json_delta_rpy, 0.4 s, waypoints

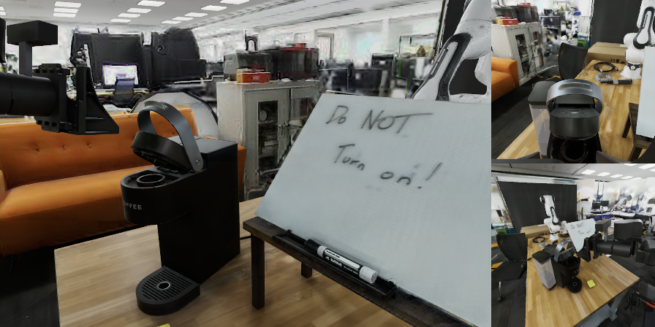R 455 120 391, 96 23 -18, 23 -97 0, 66. Camera 252 -462 491, 66 70 -29, 72 -69 -2

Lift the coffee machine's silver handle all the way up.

{"arm": {"position": {"x": -26.8, "y": -11.9, "z": 4.3}, "rotation": {"roll": -0.1, "pitch": 1.4, "yaw": -0.5}, "grip": 1.00}}
